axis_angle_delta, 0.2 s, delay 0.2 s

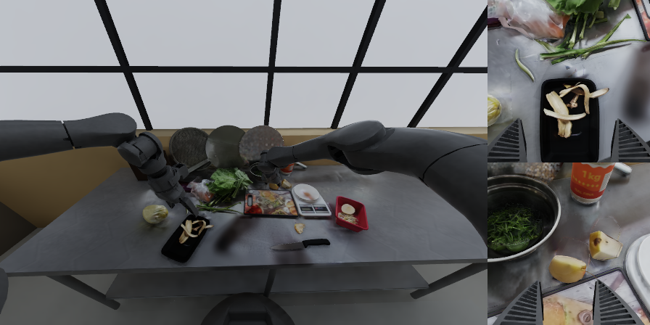R 722 -169 74, 48 -26 -84, -37 -93 8, 72. L 448 286 168, 15 -6 -99, -35 -94 0, 119. Base. Camera 53 24 672, 84 0 -54, 0 -100 0

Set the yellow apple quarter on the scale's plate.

right position: 0.2 -0.2 0.2; rotation: -0.73 -0.42 -0.54 0.4; gripper: 8.8
left position: 0.0 0.0 0.0; rotation: -0.44 0.73 0.52 0.1
